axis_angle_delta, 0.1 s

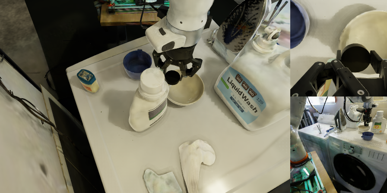R 715 31 95, 2 -2 -100, 38 93 -1, 49. Camera 1047 -65 595, -46 1 -89, 4 100 -1

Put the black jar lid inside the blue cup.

position: -4.1 -3.5 2.2; rotation: 0.15 0.27 0.95 6.2; gripper: 0.8
